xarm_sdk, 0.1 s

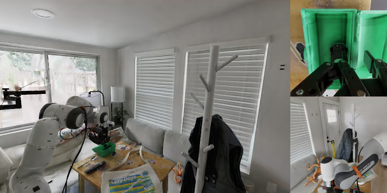R 538 326 59, 0 0 -100, -16 99 0, 34. Camera -54 -728 668, 71 69 -15, 70 -71 3
arm.set_servo_cartesian([537.9, 325.6, 58.7, -179.8, -0.2, -170.7])
arm.set_gripper_position(329)

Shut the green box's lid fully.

arm.set_servo_cartesian([537.8, 323.9, 60.0, -179.8, -0.2, -170.8])
